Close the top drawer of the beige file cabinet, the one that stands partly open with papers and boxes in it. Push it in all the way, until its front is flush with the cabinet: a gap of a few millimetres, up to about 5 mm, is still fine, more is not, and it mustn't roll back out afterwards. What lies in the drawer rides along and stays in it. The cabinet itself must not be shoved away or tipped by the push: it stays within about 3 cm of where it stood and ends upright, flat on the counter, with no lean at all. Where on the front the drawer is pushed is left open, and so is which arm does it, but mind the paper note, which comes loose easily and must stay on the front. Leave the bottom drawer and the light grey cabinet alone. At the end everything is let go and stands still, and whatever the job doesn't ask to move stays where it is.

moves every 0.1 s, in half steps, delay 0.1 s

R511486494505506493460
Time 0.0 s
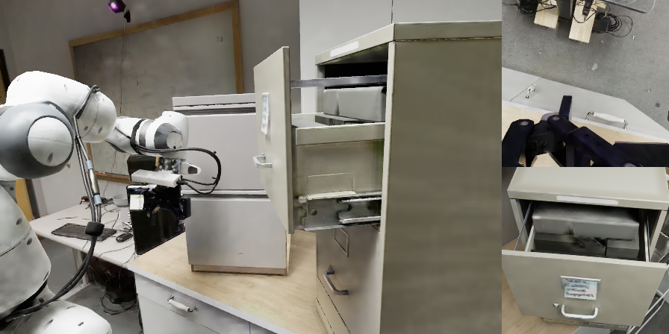C513 R431601468485598485406490533088e406516365

R525472487511514485460
R542454479517522475460
R554438464523528466460
R558430455525532463460
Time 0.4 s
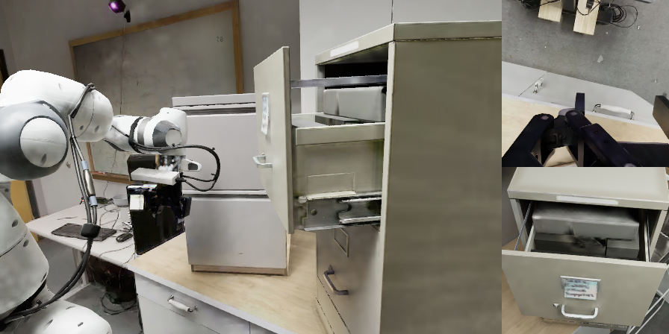C513 R434598468489599490408494538061e404516362

R558428451527534462460
R558432451528534460460
R558434451526534459463
R559438453526534459473
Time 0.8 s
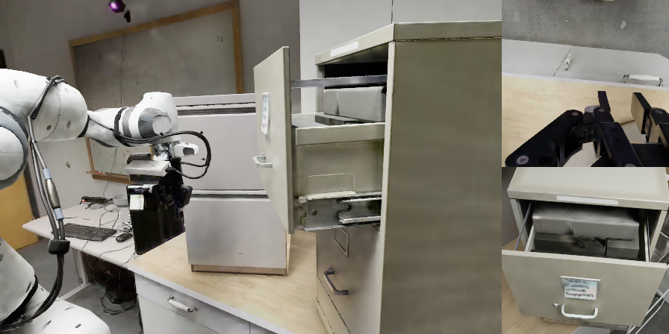C513 R443587464506600503415504552023e398518350

R561438454526534459482
R562438457526534459492
R562438457526534459500
R562436457526534459500
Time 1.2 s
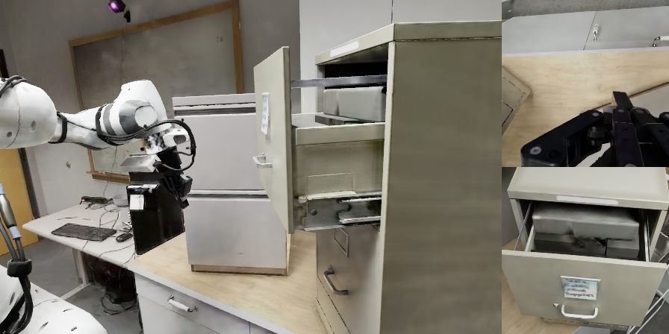C513 R452577459526596513426511566000e390522340

R562436457526534459500
R564436457525534461500
R564436457525534461500
R565436458525534461500
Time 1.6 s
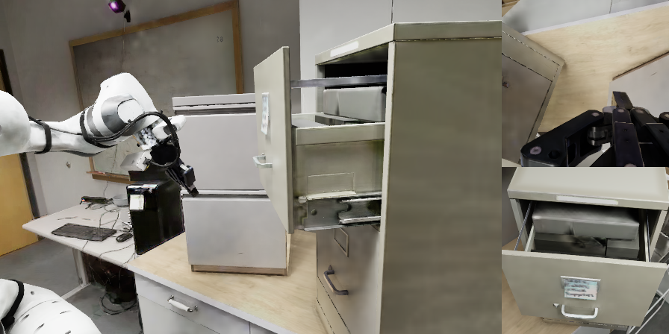C513 R461567455545587519440514579000e381526334

R567436461525534461500
R566436463524534458500
R566438463524534458500
R567438465523534460500
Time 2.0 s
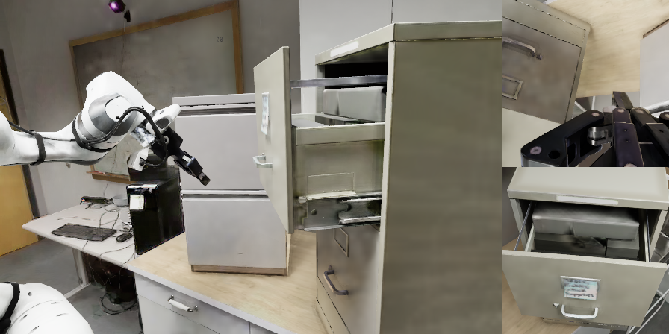C513 R470558450564574520457513589000e373530334

R569438466525534461500
R572438470525534461500
R573440472523536460500
R570446478523534462500
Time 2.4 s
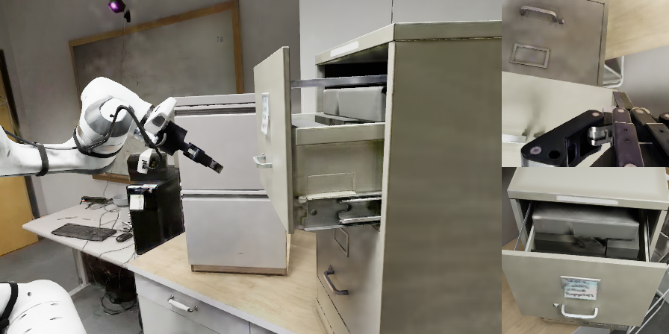C513 R481549447579559517474507596000e365533338

R567452485521530466500
R546466489513522475500
R526480489507512483500
R509486493504506491500
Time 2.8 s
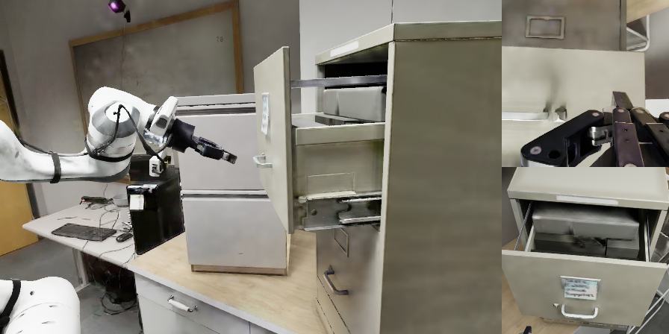C513 R489543446588545511488500599000e359534347

R502488494502504494500
R502490494501502494500
R502490494501502494500
R502492494
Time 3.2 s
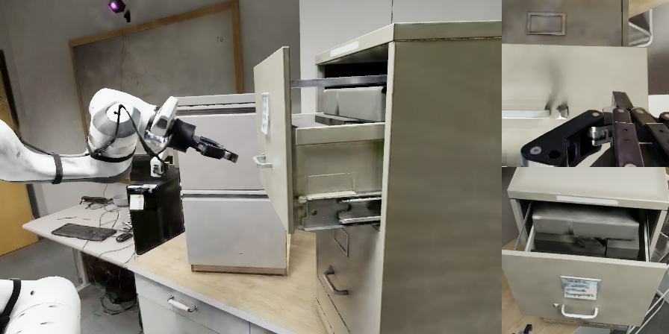C513 R490542445589544510489499599000e359534348

R502496494
hold
hold
hold
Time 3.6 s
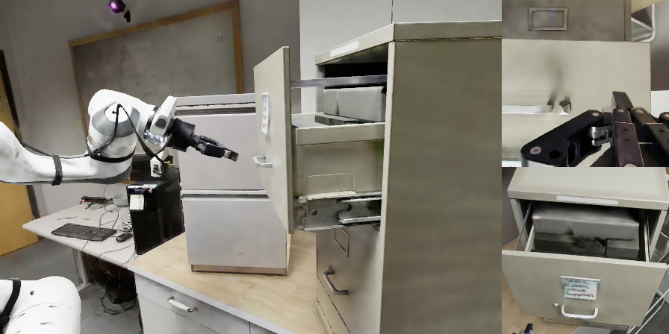C513 R490541445590542510490500599000e358535349

hold
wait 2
R520500504
R541500506
R555502508
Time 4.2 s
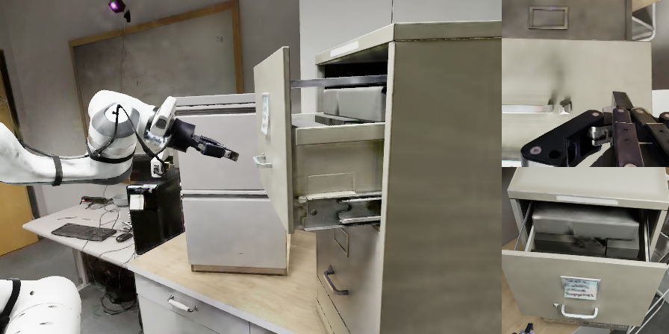C513 R491541445591541510490500599000e358535349

R564504512
R559504514
R550500515
R539494516
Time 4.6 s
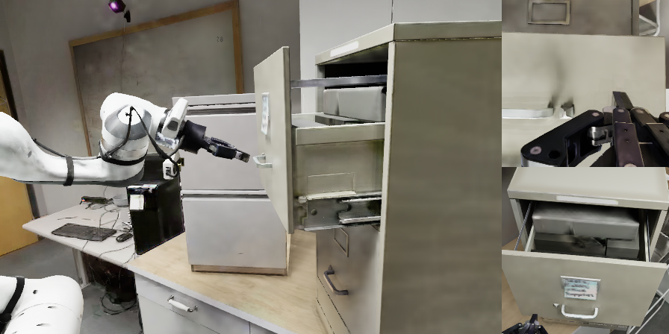C513 R498542444591541509490500600000e359533354

R532492516
R529492514
R527492514
R528492512
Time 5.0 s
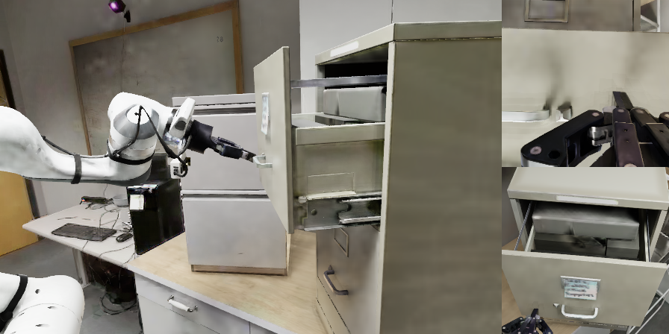C513 R502542445591541509490500600000e362531356

R528492512
R528492512
R528494512
R528494512
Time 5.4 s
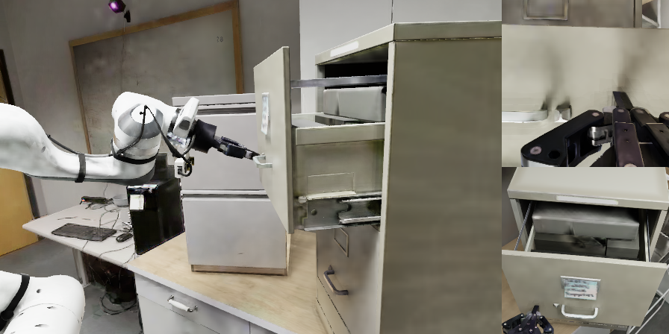C513 R504542445591541509490500600000e363530357

R529494512
R538494514
R547494513
R561494515
R575494517
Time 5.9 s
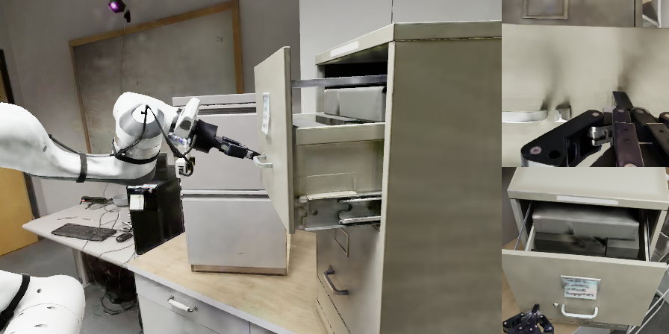C513 R505542445591541509490500600000e364529358

R596494519
R614494522
R630494522
R641494525
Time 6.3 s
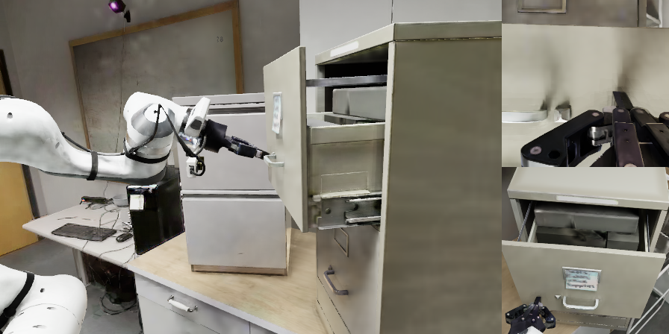C513 R512542446591540509490500599000e368527361

R623494522
R625494523
R625494523
R607494519
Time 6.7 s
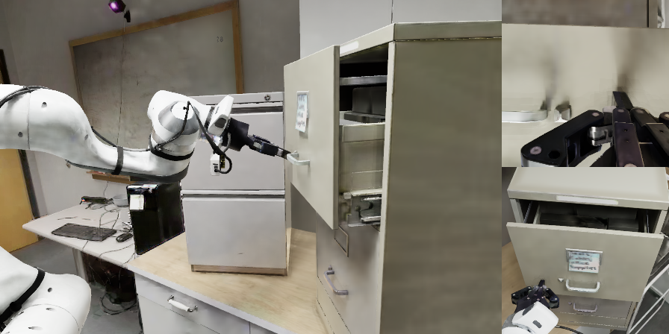C513 R525542447591541509490500599000e378522367

R611494521
R611494521
R596494519
R594494518
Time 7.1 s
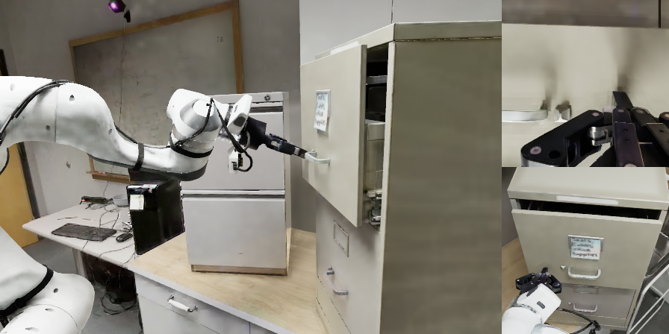C513 R535542449591541509490501600000e387519370

R588494518
R580494516
R574494516
R567494515
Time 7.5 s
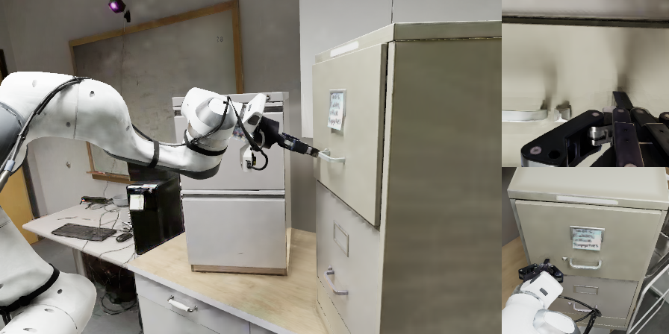C513 R543542449591542509490501600000e394518372

R564494514
R559494514
R555494514
R555494513
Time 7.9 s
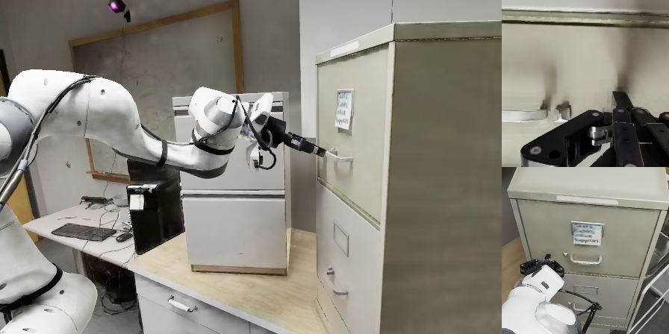C513 R546542450591542509490501600001e398517373

R562494513
R564494514
R564494514
R564494514
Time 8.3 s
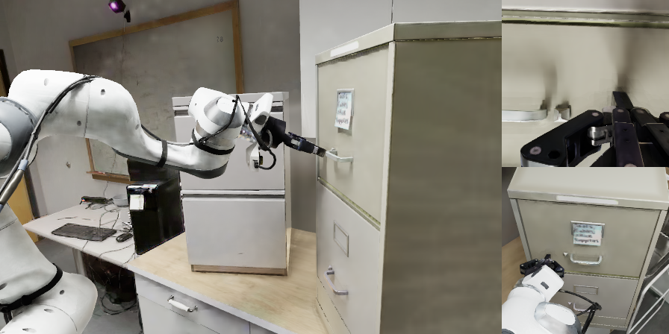C513 R546542450591541508490501600001e398517373

R564494514
R564494514
R564494514
R564494514
R564494514
R564494514
R564494514
R564494514
R564494514
R564494514
R564494514
R500500500500500500500
hold
R490500498
R490500498
R469500496500500500540
R449502493500500500540
R421500491500500500540
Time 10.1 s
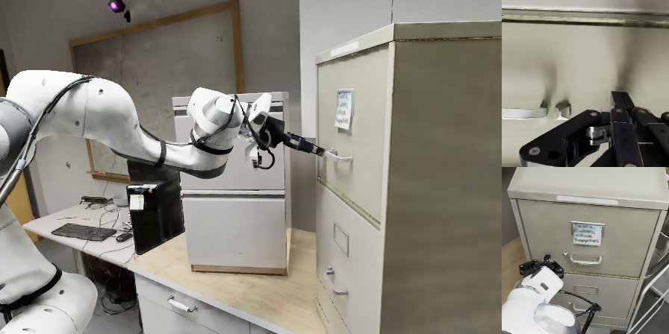C513 R545542450591541509490501599008e396518372

R403496487501502503540
R410496481503502503540
R408492476500504504540
R416492473500504504540
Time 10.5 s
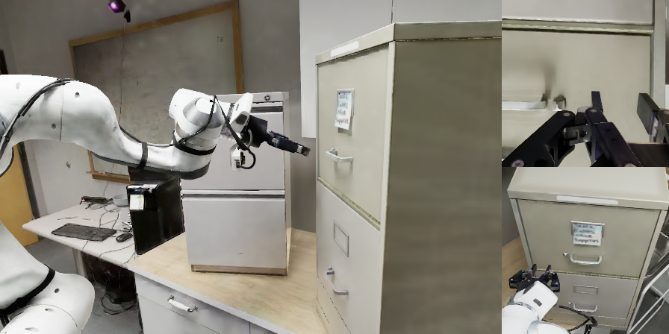C513 R534540451591539510489501599044e387519370

R422492474498502506540
R438496476498502506531
R434486476497502507521
R425474477497502507513
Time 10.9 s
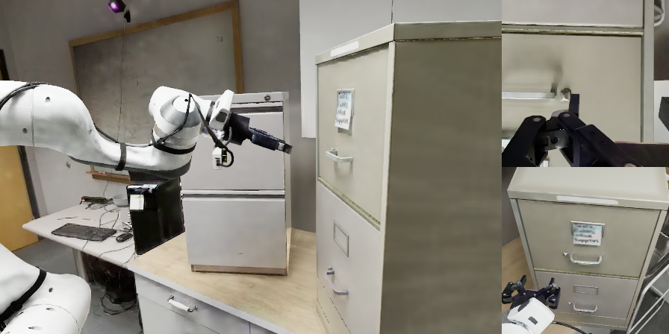C513 R524538449592538509490500599079e378522366

R438480482497500507500
R457490484497500507500
R478504486497500507500
R492512488496500509500
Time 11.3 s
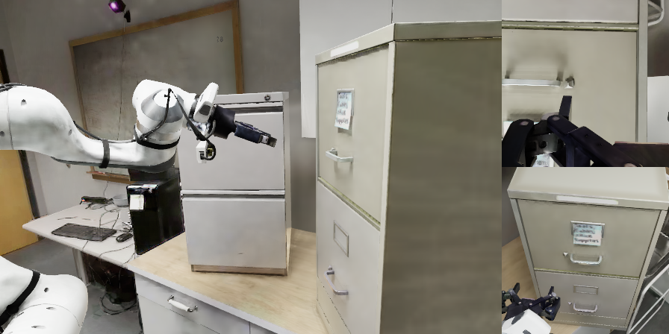C513 R516533448592538509490500600088e372524363

R498514490496500509500
R497512492496500509500
R497508497497498507500
R497504501
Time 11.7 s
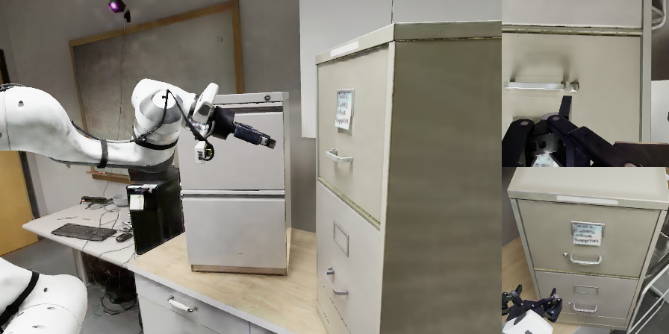C513 R516534447591540508491501600088e372524362

hold
hold
hold
hold
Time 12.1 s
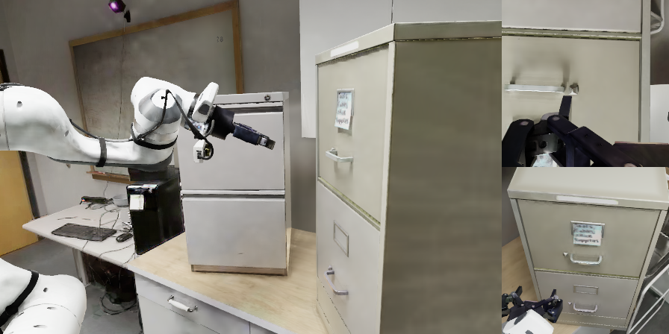C513 R515535446591541509490501599088e372524361

hold
hold
hold
hold
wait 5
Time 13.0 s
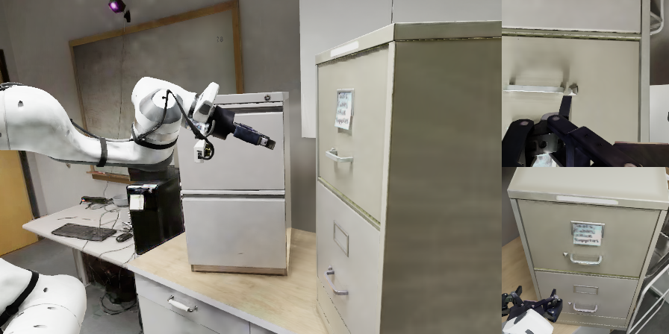C513 R515535447591542509490501599088e373524361

hold
hold
hold
hold
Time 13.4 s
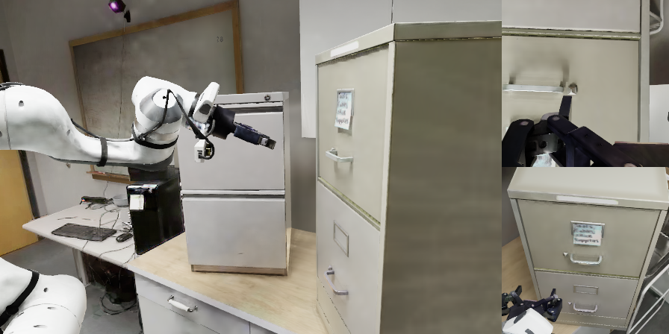C513 R515535447591542509490501599088e373524361

hold
hold
hold
hold
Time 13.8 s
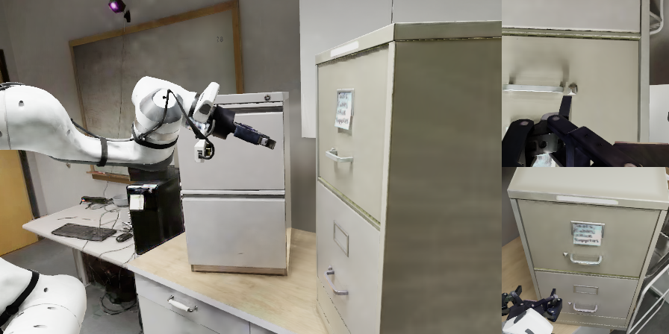C513 R515535447591542509490501599088e373524361

done
